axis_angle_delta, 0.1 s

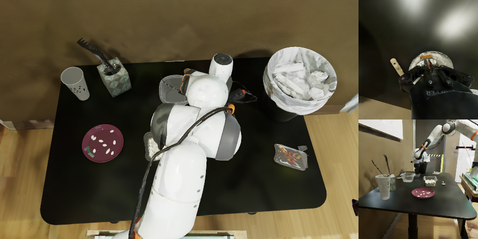R 658 -211 31, -3 -1 -100, -54 84 0, 8. Camera 33 -48 1137, 45 0 -89, 1 -100 0

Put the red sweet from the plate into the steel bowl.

position: 0.8 0.1 0.6; rotation: 0.43 -0.90 -0.03 2.0; gripper: 0.0
